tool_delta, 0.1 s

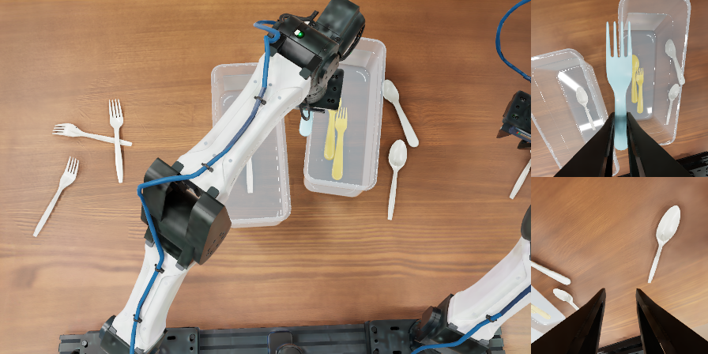R 480 789 327, 1 100 1, 87 0 -50, 38. L 97 728 370, 13 96 24, 98 -9 -18, 14. Camera 899, 3 95 30, 100 -3 0

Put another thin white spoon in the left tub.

R510565534499496506501 L499555500498510496486
